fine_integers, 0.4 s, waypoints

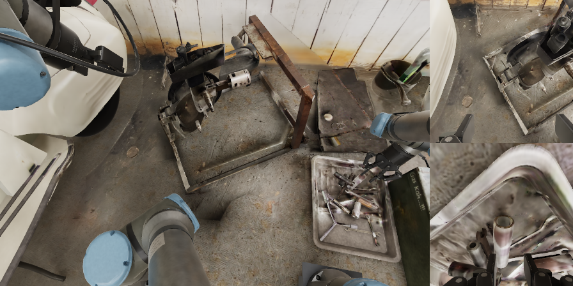R 445 -498 64, -33 32 -89, -65 -76 -3, 34. L 372 346 603, 46 -1 -89, 3 -100 2, 88. Camera 33 4 944, 48 14 -87, 17 -98 -7
44478,-49782,6390,-27023,9793,6440,3362,37209,34648,60276,30358,528,7394,8758

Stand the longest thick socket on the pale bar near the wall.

45357,-49640,5054,-26460,10785,7069,3424,37210,34648,60277,30358,528,7394,8760
